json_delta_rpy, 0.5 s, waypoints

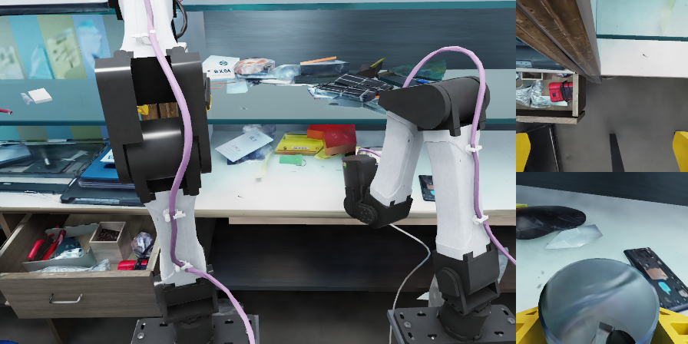R 373 -211 57, 78 -60 -18, -55 -79 26, 54. L 276 264 297, 47 0 -88, -2 -100 -1, 93. Camera -380 123 540, 86 -2 -51, -4 -100 -1

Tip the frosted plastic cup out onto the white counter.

{"right": {"position": {"x": 10.1, "y": 60.7, "z": 15.9}, "rotation": {"roll": -34.4, "pitch": 29.4, "yaw": 0.9}, "grip": 0.54}}
